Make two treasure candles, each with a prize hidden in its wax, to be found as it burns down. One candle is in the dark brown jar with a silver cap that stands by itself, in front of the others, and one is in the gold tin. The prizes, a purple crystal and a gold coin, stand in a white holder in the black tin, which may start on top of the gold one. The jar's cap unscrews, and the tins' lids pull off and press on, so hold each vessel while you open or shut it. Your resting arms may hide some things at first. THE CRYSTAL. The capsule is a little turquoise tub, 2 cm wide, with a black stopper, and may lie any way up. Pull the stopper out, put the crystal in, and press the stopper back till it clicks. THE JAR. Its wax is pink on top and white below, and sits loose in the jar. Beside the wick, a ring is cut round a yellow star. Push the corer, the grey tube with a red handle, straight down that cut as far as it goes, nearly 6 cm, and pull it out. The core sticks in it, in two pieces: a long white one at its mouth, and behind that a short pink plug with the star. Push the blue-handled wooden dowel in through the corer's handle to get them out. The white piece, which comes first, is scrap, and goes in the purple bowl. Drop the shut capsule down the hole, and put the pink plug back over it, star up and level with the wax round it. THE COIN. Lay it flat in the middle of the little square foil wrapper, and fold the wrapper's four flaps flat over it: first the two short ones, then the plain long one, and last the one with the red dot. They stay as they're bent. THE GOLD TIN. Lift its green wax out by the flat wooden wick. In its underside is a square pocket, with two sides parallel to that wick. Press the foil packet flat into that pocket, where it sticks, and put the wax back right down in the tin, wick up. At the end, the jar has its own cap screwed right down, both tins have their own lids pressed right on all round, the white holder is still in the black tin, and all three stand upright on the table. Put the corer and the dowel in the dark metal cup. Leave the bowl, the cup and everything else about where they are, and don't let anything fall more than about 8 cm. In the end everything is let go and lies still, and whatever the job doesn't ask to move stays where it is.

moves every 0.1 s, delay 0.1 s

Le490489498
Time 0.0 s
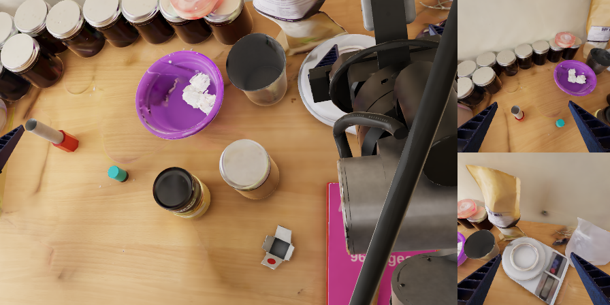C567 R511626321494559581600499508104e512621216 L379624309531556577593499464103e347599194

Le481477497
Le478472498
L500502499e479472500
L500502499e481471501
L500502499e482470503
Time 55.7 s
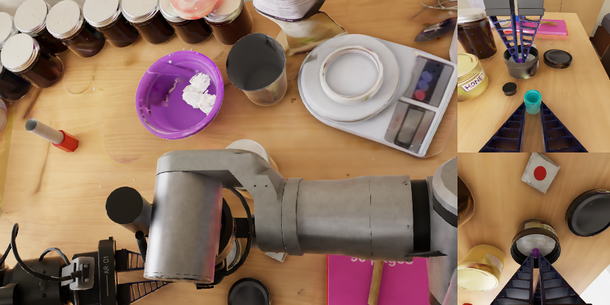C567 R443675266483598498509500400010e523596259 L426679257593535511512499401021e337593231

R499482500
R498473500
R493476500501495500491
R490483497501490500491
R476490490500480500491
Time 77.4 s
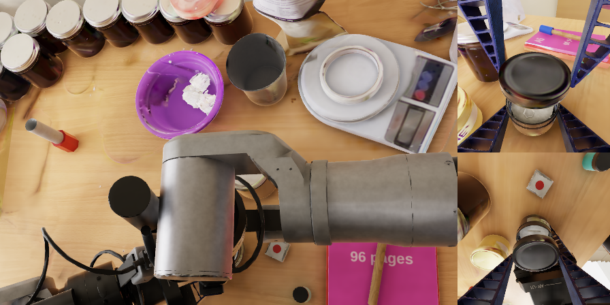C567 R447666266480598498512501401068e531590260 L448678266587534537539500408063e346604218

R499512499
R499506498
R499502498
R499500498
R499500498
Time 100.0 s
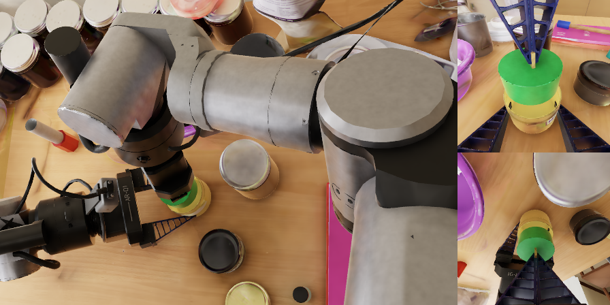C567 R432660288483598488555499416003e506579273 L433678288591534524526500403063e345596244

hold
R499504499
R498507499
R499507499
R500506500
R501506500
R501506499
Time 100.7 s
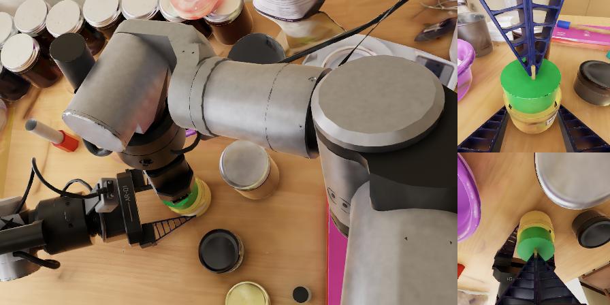C567 R432663288483598488555500416003e505580273 L433678288591534524526500403063e345596244

R500503499
hold
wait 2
R500505500
R500509500
R500514500
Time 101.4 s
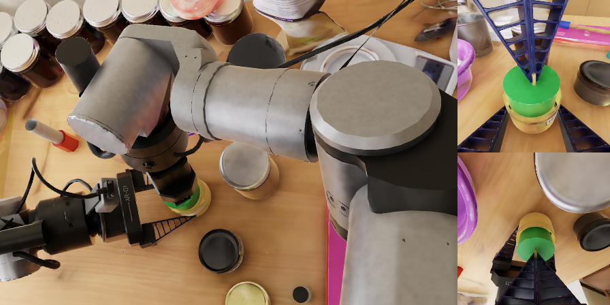C567 R432666288483598488555500417003e504582272 L433678288591534524526500403063e345596244

R500516500
R501515499
R500513499
R501510500
R502507499
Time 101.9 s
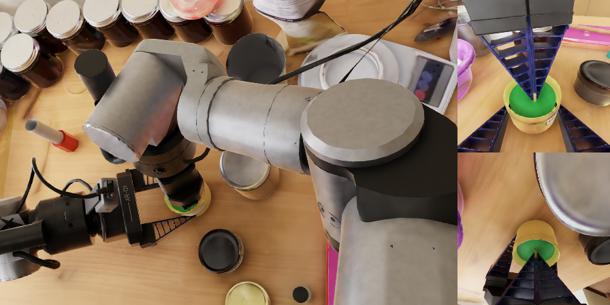C567 R431672288483598488555500417003e503585270 L433678288591534524526500403063e345596244

R501504500
hold
hold
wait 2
R501501500500500499516
R501501500500500499516
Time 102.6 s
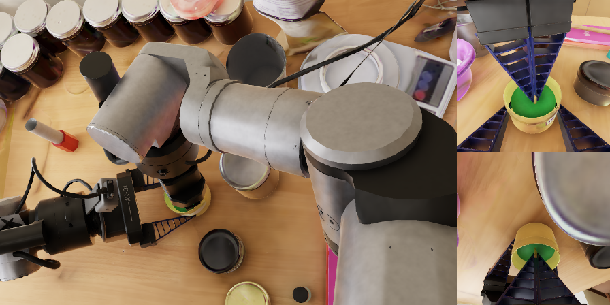C567 R432673287483598488555499417007e503585270 L433678288591534524526500403063e345596244

R500500500500500500511
hold
hold
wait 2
R501491500
R501482500
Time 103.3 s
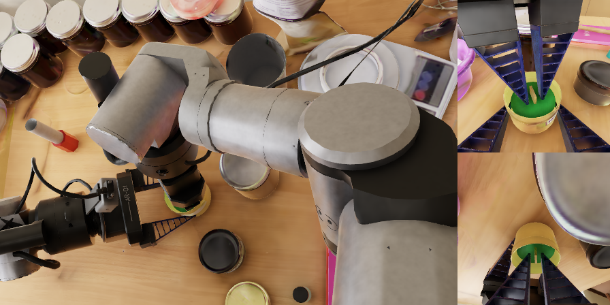C567 R432673287483598488555499416018e504585270 L433678288591534524526500403063e345596244

R502476493500503501540
R506476485500506502540
R516480468500509503540
R523483453500512504536
R527489443499512504523
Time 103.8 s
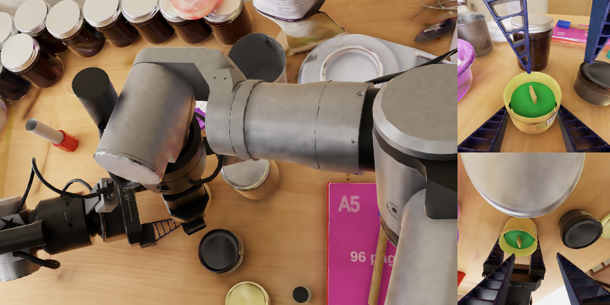C567 R440662277479598492540501408078e520583268 L433678288591534524526500403063e345596244

R528494441499513504509
R528503441498513504500
R528509441497512505500
R522518454497511504500
R514524465497509503500
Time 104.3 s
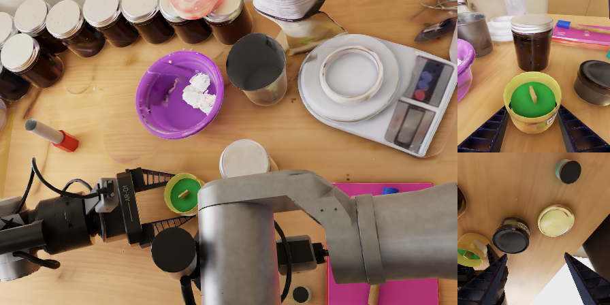C567 R452665252472596497517502401086e540588255 L433678288591534524526500403063e345596244

R507520481498506502500
R503514490498504501500
R500506499
R500502498
hold
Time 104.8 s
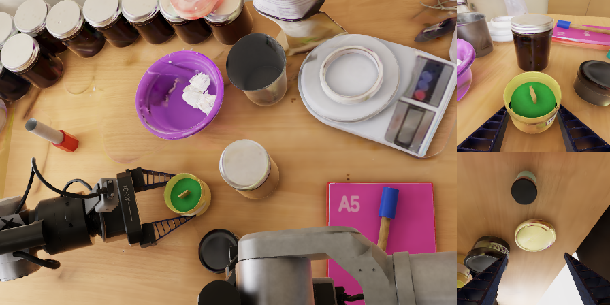C567 R455672245470595498508500400086e545593246 L433678288591534524526500403063e345596244

hold
R499506500
R499512501
R500518500
R500521500
R501516499
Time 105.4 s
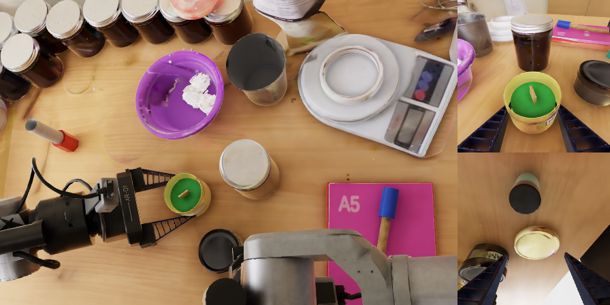C567 R455678246469595498508500400086e545595245 L433678288591534524526500403063e345596244

R500508500
R499503500500499501460
R500502500500500500460
R502502501500500499460
R502501501500500499460
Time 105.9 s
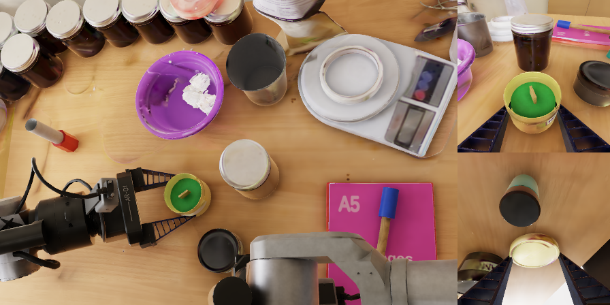C567 R454681245469595497509500400069e544596244 L433678288591534524526500403063e345596244

R502501501500500500460
R502501501500500500460
R502501501
R502501501
R501501501
R501501501
R502501501
R502501501
R501501501
R501501501
R502501501
R502501501
R501501501
R501501501
R502501501
R502494501
R501487501
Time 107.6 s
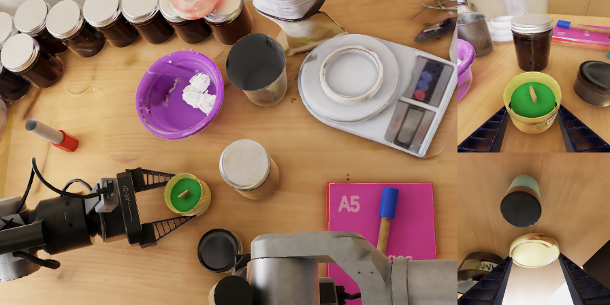C567 R456681245470595497509500400069e544595245 L433678288591534524526500403063e345596244

R497470502500502500490
R494458503500505501490
R490449509501506502490
R488444513501506502490
R480450526502506502490
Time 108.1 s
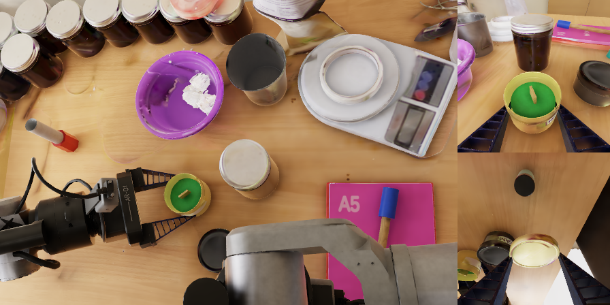C567 R454661249471596499498498400069e543591250 L433678288591534524526500403063e345596244

R475458534502506502490
R471474543502506502490
R469488549501507502490
R470504549501508501490
R470512547501507501490
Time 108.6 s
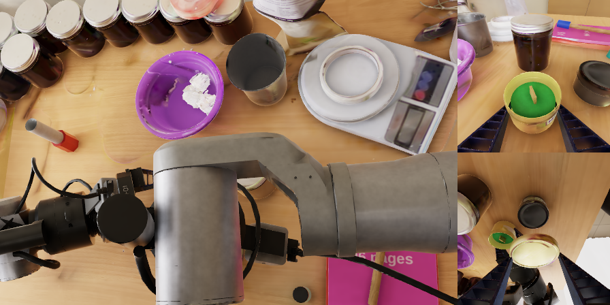C567 R441651271470595505485500401069e532588260 L433678288591534524526500403063e345596244

R473522542500507501490
R474528541500508501490e471515501
R483527527500506501490e478515497
R489523515500504501490
R494516506
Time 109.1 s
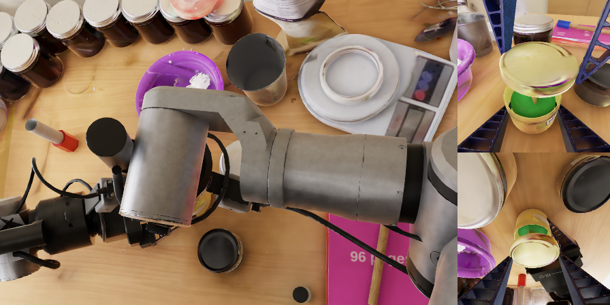C567 R432663288470595508475500403069e521593263 L433678288591534524526500403063e345596244

R497511500
R498505499
R497500498
R497498499
R497498499
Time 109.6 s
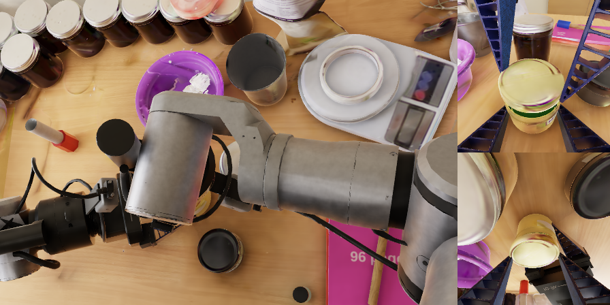C567 R432667289470595508474500404068e519594262 L433678288591534524526500403063e345596244

R497498499
R497498499
R498498499
R499499500
R499499500
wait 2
R499503500
R499507499
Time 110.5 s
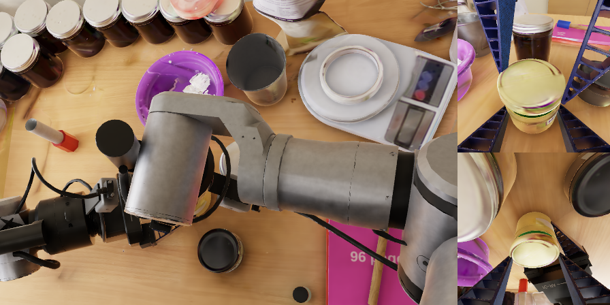C567 R431667288469595508474500403068e519595262 L433678288591534524526500403063e345596244

R500509499
R500508499
R500506499
R501506499
R502507498
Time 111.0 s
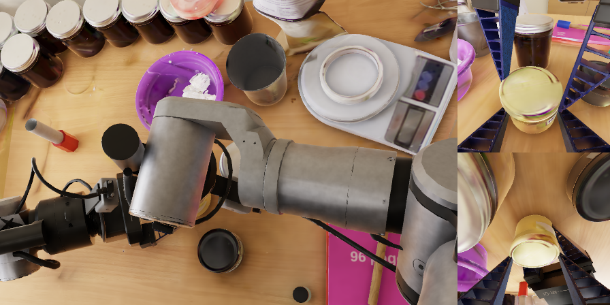C567 R431670288469595509474500403068e519596261 L433678288591534524526500403063e345596244

R502507498
R503506498
R503505497
R502503498
R502503498
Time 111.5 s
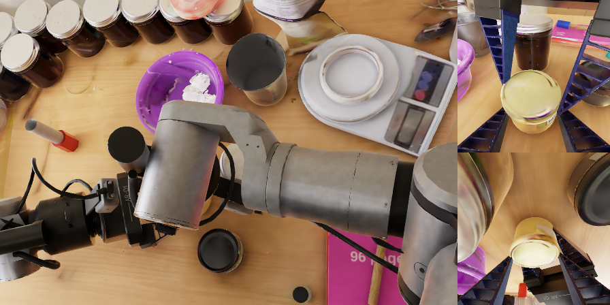C567 R431671288469595509474500403068e519596260 L433678287591534524525500403063e345596244

R502503498
R502503498
R502503498
R502503498
R502503498
R502503498
R502503498
R502503498
R502503498
R502503498
R502503498499500500516 L500500500500500500514
R502503498499500500516 L500500500500500500514
R502502499499500499513 L500500500500500500512
R499499501
R498498502
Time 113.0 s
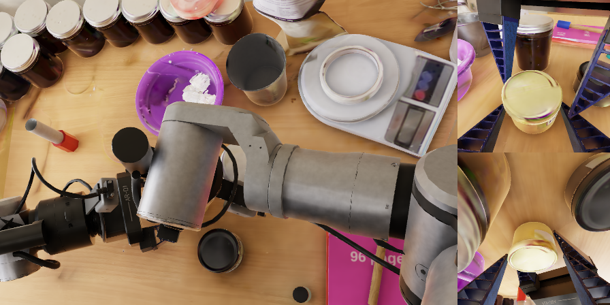C567 R431672287469595508474499403083e519596260 L433678288591534524526499403076e345596244

hold
hold
R500487500
R500475500
R503473497509486504513
R507476492518472507513
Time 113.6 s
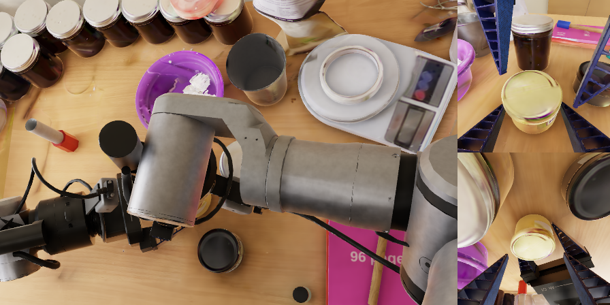C567 R432666288468594509478502402086e522594261 L433678288591534524526500403076e344596244

R513481484521468506507 L496493499
R515483480522467506500 L492485497
R519486479523468505500 L487477496
R521487481524469503500 L485472495
R522488482526470502500 L494475498493492506513
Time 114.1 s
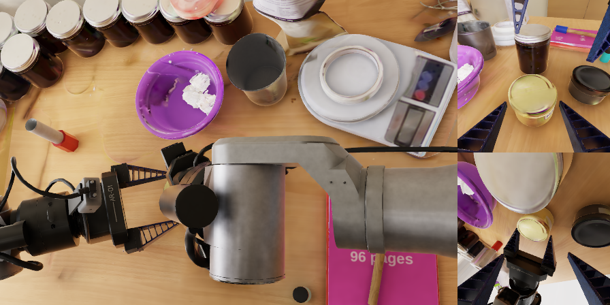C567 R440655280449582525538548421096e544584254 L427670287591534524526500403076e339589242

R524488486527472502500e537481475 L505480501487485511513
R527492490527473501500 L519478499485483509506
R528494497529474500500 L521482501485482510500
R528499503531477499500 L522484502486481509500
R527502506531478498500 L523484504486480507500
